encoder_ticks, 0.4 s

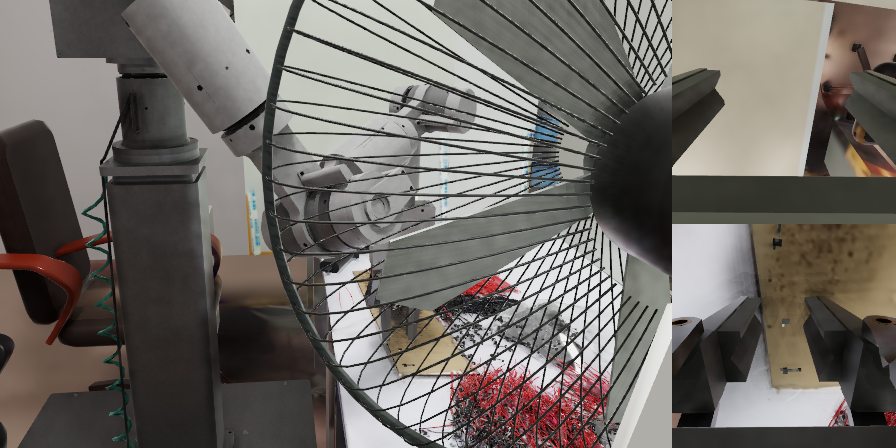R joints 126 -90 -114 -82 22 109 -42, 321 -161 38, 0 0 -100, 100 -3 0, 28. L joints 49 56 -74 -113 -66 131 24, 367 485 273, -7 3 -100, -100 -7 7, 74. Camera 143 -985 476, 9 95 -30, 100 -10 0
3486,1026,752,1113,2299,3287,1574,28,2610,2686,1210,767,1292,3542,2324,74

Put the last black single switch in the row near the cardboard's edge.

3543,957,732,1219,2278,3256,1596,29,2610,2686,1210,767,1292,3542,2324,74
